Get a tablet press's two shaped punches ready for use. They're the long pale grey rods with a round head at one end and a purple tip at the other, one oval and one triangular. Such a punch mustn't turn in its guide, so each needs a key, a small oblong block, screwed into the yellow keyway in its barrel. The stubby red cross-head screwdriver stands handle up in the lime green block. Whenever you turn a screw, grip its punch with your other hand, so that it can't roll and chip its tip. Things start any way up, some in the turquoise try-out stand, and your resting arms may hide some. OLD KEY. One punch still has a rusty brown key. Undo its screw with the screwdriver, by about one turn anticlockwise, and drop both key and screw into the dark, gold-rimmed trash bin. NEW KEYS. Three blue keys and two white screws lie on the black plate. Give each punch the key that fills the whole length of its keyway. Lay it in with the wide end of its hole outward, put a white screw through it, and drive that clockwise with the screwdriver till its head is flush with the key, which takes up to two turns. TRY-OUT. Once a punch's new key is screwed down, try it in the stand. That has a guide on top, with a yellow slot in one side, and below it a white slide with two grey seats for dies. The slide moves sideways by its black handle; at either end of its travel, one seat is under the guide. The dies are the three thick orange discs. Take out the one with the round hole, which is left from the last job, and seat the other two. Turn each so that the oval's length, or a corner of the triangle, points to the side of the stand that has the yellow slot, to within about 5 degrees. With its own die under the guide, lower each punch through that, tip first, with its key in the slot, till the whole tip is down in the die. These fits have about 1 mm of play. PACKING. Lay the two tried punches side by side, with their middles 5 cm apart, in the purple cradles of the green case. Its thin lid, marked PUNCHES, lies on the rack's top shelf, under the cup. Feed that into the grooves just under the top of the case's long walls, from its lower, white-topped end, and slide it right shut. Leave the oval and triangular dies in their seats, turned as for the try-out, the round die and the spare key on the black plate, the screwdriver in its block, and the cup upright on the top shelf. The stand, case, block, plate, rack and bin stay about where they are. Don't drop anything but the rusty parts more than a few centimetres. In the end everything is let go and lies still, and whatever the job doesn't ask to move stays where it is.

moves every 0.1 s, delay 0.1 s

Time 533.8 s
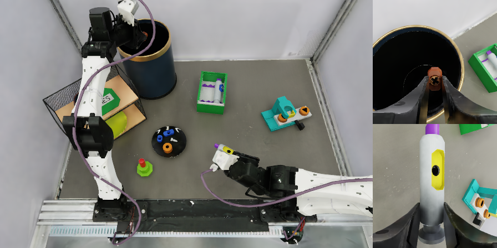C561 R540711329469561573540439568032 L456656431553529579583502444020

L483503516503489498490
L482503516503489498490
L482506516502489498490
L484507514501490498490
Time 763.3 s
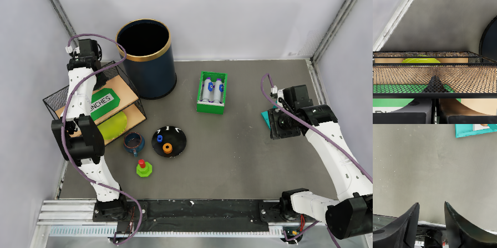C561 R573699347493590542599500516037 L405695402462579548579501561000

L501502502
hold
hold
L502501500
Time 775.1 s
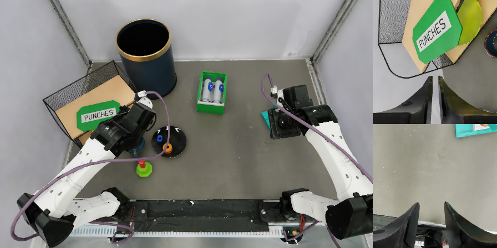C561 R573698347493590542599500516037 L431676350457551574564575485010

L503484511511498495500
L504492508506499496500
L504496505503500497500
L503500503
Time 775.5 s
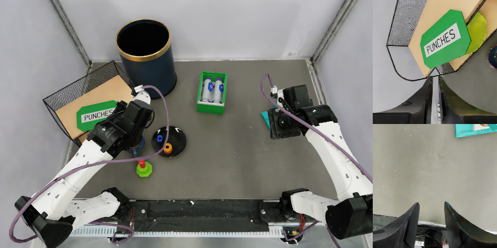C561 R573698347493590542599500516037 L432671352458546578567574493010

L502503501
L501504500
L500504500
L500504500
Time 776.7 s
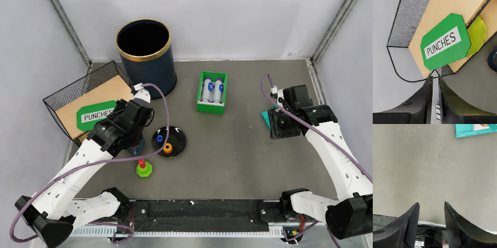C561 R573698347493590542599500516037 L433671352458545579565575492010

L504496486505509527505
L500494489508506528506
L499495492510503529500
L498500496511501528500
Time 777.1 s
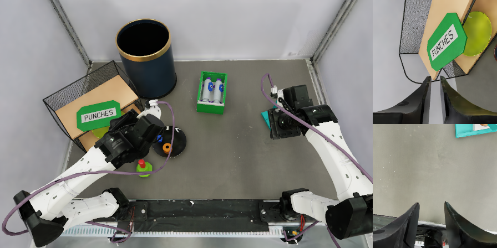C561 R573698347493590542599500516037 L436673349460533585544589486016

L498503498511499527500
L497504500511497522500
L498503501511496518500
L499503502510495513505
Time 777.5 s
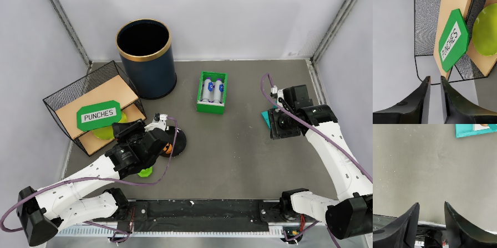C561 R573698347493590542599500516037 L436679349455518588521597490016

L499504501508495511505
L500504501507495508505
L499506501506494507500
L498509501505494506500
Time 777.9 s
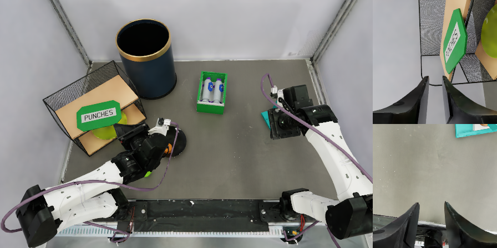C561 R573698347493590542599500516037 L436683350452509587510599495022

L498510500505494505500
L497511500505494503500
L496510499505494502500
L495511500504494501500
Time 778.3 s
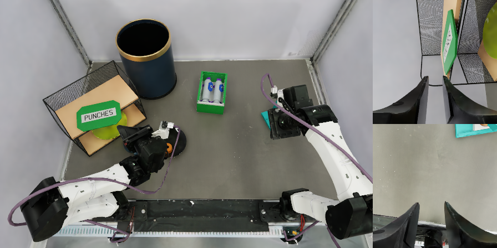C561 R573698347493590542599500516037 L437688351450505586503600497022

L495511499504495500500
L494512500504495500500
L493513500503495500500
L491513502503495500500
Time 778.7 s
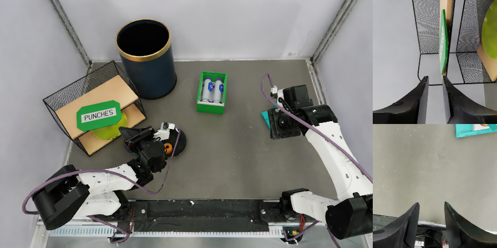C561 R573698347493590542599500516037 L437693352447502585499600497022

L490510503504496498500
L491508504504497498500
L492504505503499497500
L493501506503500497500
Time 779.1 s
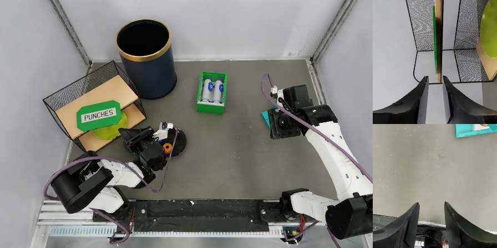C561 R573698347493590542599500516037 L435697353442501581498600498022

L493499507503501498500
L495500508502502498500
L496501509502503499500
L498501508501503500500
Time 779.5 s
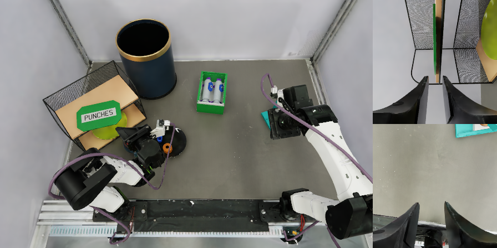C561 R573698347493590542599500516037 L432696355440500580500600499022

L500500506501504500500
L501500504500504500500
L502499503500503500500
L501500502
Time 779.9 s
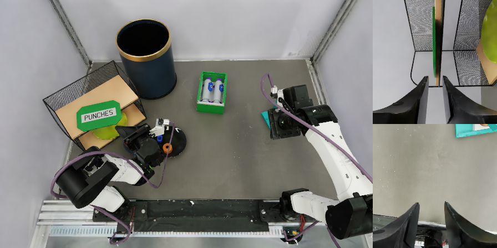C561 R573698347493590542599500516037 L432697356441500581500600500022

hold
hold
hold
hold
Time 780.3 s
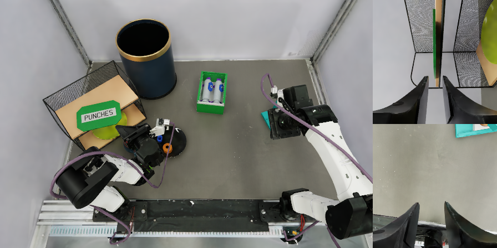C561 R573698347493590542599500516037 L432697357442500582500600500022

hold
hold
hold
L494500505500501500500
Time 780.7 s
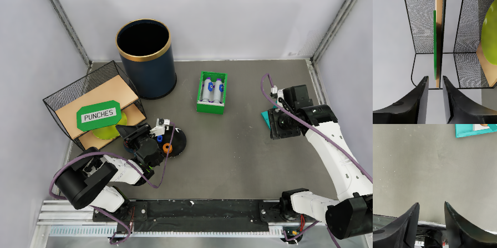C561 R573698347493590542599500516037 L432696357443500582500600500022

L490500510
L488499513501502499500
L493499511501503499500
L497499511501504499500
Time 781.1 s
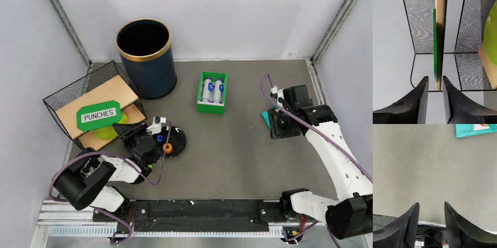C561 R573698347493590542599500516037 L428696359442500581499600499022

L499499510501503499500
L497500510
L497500511
L498499511
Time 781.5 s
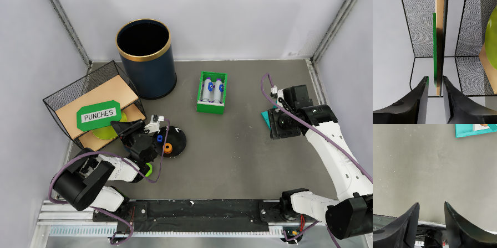C561 R573698347493590542599500516037 L426696361443500582499600499022

L499499512
L501499511
L503498509
L504497508
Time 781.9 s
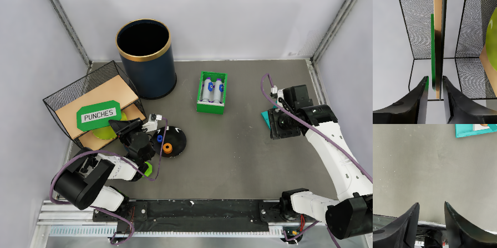C561 R573698347493590542599500516037 L425697363443501582499600498022

L505496507
L504496506
L504496506
L503496505
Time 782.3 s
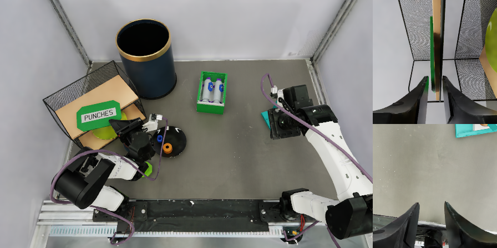C561 R573698347493590542599500516037 L425697364444501583499600499022

L502498503
hold
hold
L500499500501500500478
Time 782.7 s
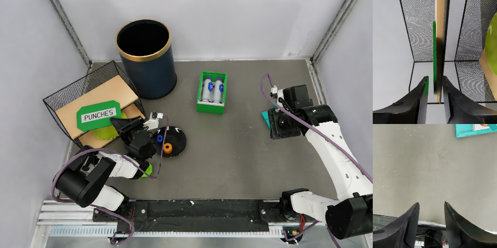C561 R573698347493590542599500516037 L426697364444501583500600499022

L500499499501500500478
L500499499501500500485
hold
hold
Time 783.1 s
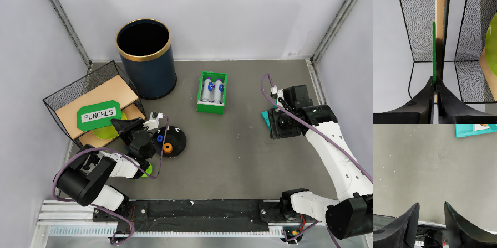C561 R573698347493590542599500516037 L426697365444500583500600500004

hold
hold
hold
hold
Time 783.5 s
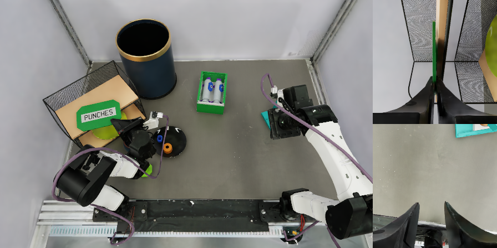C561 R573698347493590542599500516037 L426696365444500583501600501004

hold
L503484500500502500496
L507467501502503499496
L518447504506508497496
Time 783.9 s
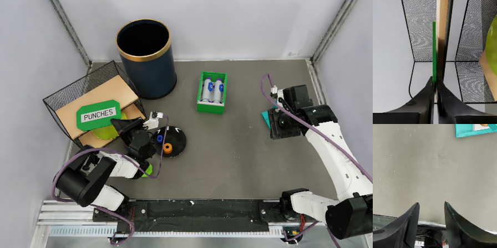C561 R573698347493590542599500516037 L426694364444499583501600501004

L530434509510514496496
L543437513510519498496
L549443515510522501496
L553451517510523503496
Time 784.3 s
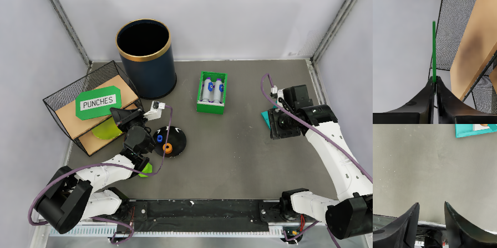C561 R573698347493590542599500516037 L434674366455490589510598516004

L555453517512525503496
L555460516513525502496
L555466515513525502496
L546473512511521502496
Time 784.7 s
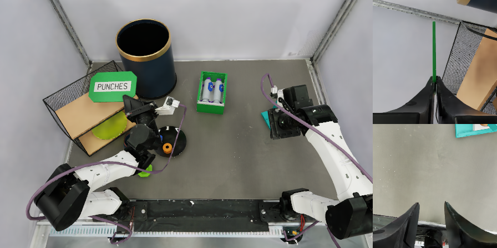C561 R573698347493590542599500516037 L449664370475481595511597522004

L547480511511521502496
L548483511512522502496
L545485509511521501496
L547491509510522502496
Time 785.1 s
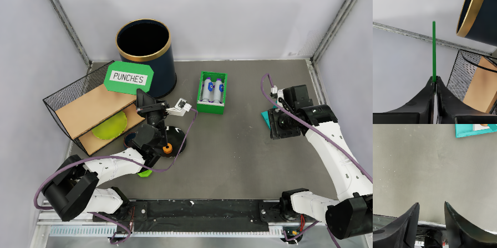C561 R573698347493590542599500516037 L461664374493475597511596525004

L548493507510522501496
L546494507509521501496
L548501507507522502496
L547503506507522501496
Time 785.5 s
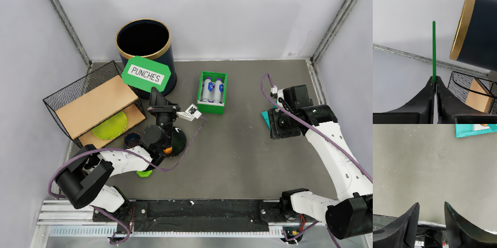C561 R573698347493590542599500516037 L472668377510473596510596526004

L547505506506522500496
L547511506505522501496
L547512505503522500496
L546512504503522500496
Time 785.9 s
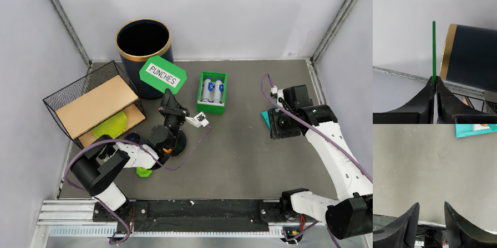C561 R573698347493590542599500516037 L483677380528475593507597524004

L535503502503517498496
L534505502502517497496
L534508503501517498496
L538514505499518498496
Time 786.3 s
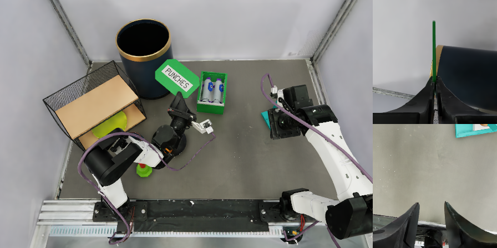C561 R573698347493590542599500516037 L493683382542478588506598521004

L531512504499515499496
L530513504498515499496
L531513504497515499496
L535519507496516500496
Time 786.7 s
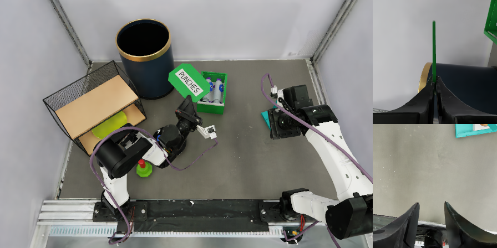C561 R573698347493590542599500516037 L501691383555484582505599516004

L528516505496513499496
L528520506494513500496
L527522507493513501496
L529523509492513501496
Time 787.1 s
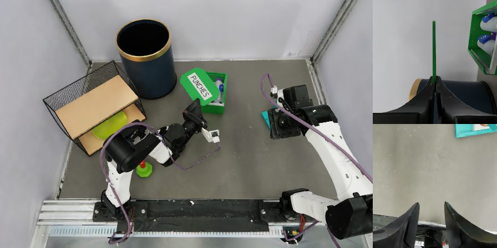C561 R573698347493590542599500516037 L510699384565490575503599511004

L524521507492511501496
L519521505493509501496
L515517504494508500496
L513515505496506499496
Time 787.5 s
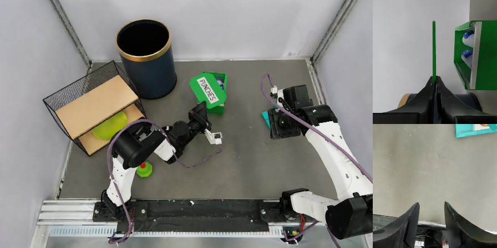C561 R573698347493590542599500516037 L515707385572497570500600504004

L510513505496505499496
L508508504497504498496
L506504504498503498496
L505502505499502497496
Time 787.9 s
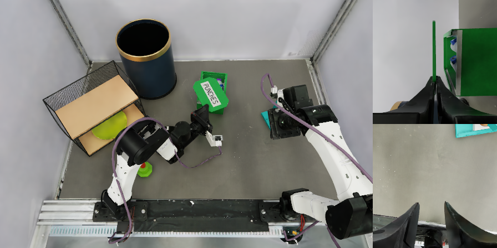C561 R573698347493590542599500516037 L517712385574501567498600501004

L504503505499501497496
L503503505500501497496
L502500504501500496496
L502494504501500495496
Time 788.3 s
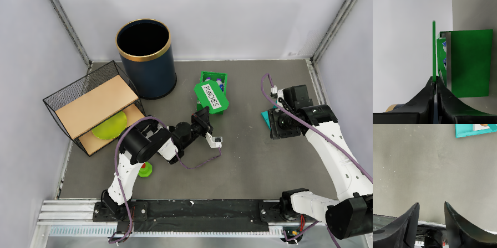C561 R573698347493590542599500516037 L518717385575504566496600498004

L502488505502500494496
L502487505502500494496
L502487505502500495496
L502487505502500495496
L502487504502500495496
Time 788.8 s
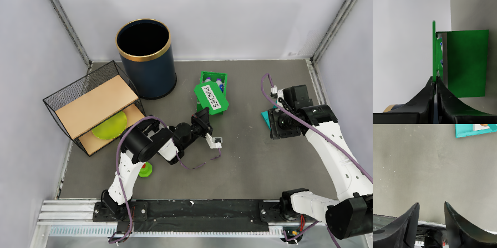C561 R573698347493590542599500516037 L518717385575503566497600499004

L501488504502500495496
L500491502501500496496
L500496501
hold
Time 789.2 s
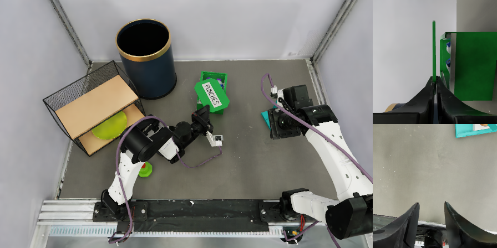C561 R573698347493590542599500516037 L518714386575499566501600500004

hold
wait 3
L500504500
L500507500
L501509500
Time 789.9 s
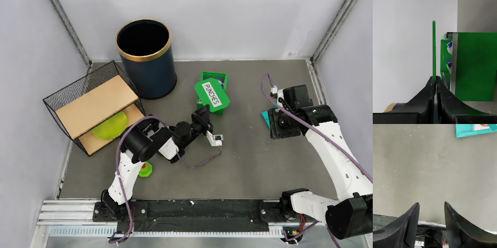C561 R573698347493590542599500516037 L518714386575499566502600500004

L501511499
L500510499
L500507499
L500503500
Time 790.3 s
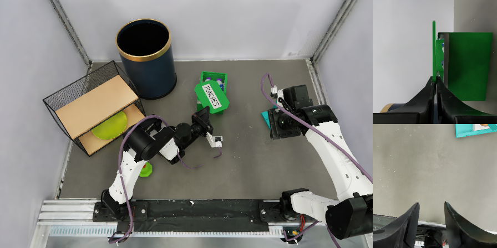C561 R573698347493590542599500516037 L518718386575500566501600499004

L501501500
hold
hold
L500502499
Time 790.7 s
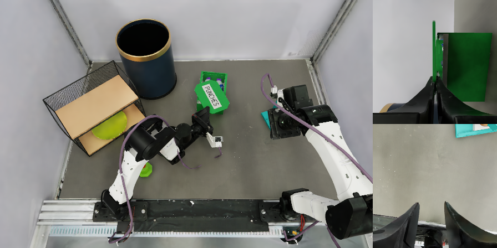C561 R573698347493590542599500516037 L518718386575499566502600500004

L500502499
L500502499
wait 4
L499501500500500501516
L499500500500500501516
L499500500500500501515
L500501499
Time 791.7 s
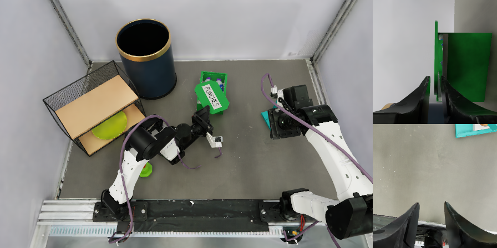C561 R573698347493590542599500516037 L518718386575499566502600500019

hold
hold
hold
hold
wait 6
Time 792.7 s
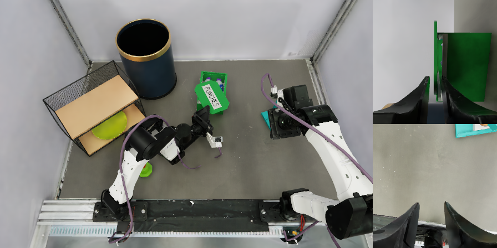C561 R573698347493590542599500516037 L518718386575499566501600500019

hold
L502499500500494500500
L504499501500489499500
L505498504500483499500
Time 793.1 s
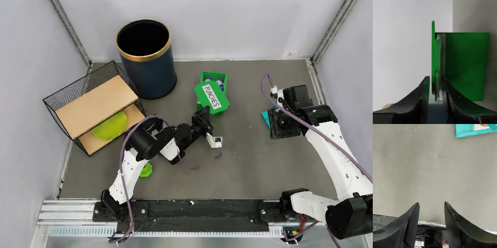C561 R573698347493590542599500516037 L518719387573500568500600499019

L509497504501480499500
L509497507501478499500
L505501509500475499500
L502508510498474500500
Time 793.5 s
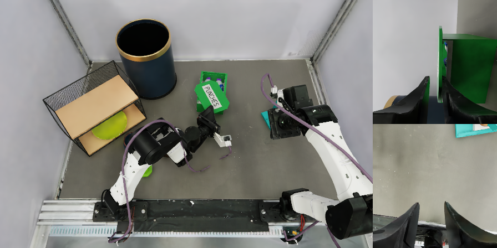C561 R573698347493590542599500516037 L523715386562497578503600501019

L501511509498473501500
L501511508498473501500
L501510507498472501500
L501510506498472501500
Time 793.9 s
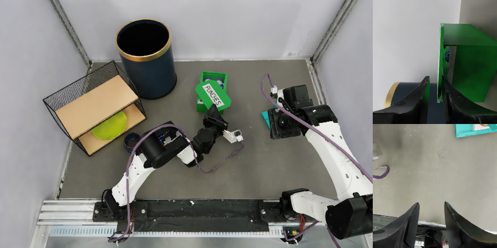C561 R573698347493590542599500516037 L525715388544497590503600501019

L501511505497471502500
L501512503497471502500
L501512502497470502500
L500513501497471503500
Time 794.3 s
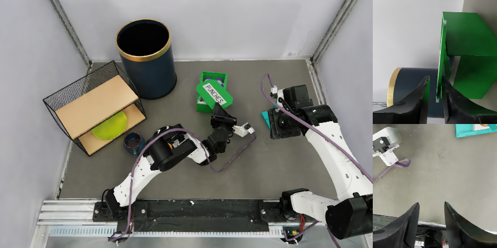C561 R573698347493590542599500516037 L528714390521497598504600502019

L500514500497472503500
L499515498497477504500
L499514497497477504500
L501514496497477504500
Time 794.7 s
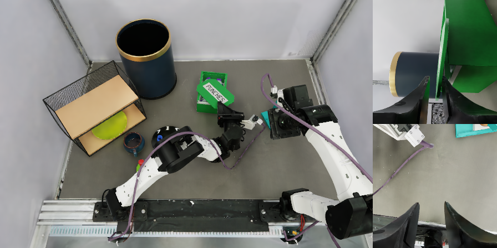C561 R573698347493590542599500516037 L530715391500498600504600502019

L502513497497479503500
L501513495497485504500
L498514493497491505500
L498514493497495504500
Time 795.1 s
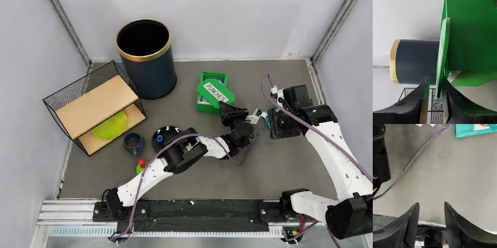C561 R573698347493590542599500516037 L530715392485499599504600502019

L500513494498497503500
L502513495498498503500
L503511496
L503508497
